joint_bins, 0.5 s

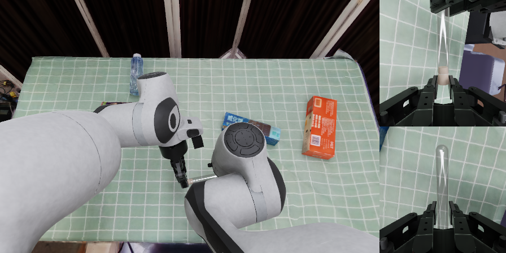R joints -2 -6 25 -157 4 152 50, 364 -102 117, 0 -1 -100, -97 -25 1, 19. L joints -23 15 1 -130 -28 113 27, 343 12 114, -58 -24 -78, -76 -19 62, 17. Camera 229 -13 834, 37 2 -93, 6 -100 0

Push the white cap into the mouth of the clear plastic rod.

125 127 125 126 125 129 126 0 131 124 130 122 129 129 132 140
